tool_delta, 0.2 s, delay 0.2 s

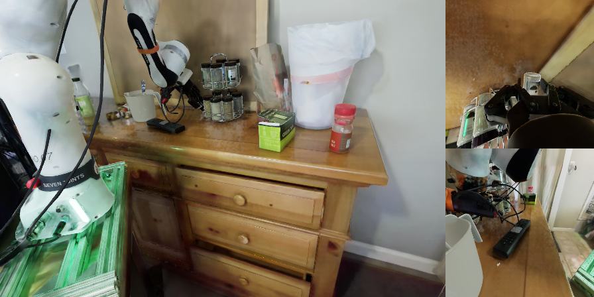R -121 312 1054, 48 80 35, -6 -37 93, 54. Camera 348, -4 46 88, 100 8 0

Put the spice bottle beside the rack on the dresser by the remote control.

R498500508501499500499
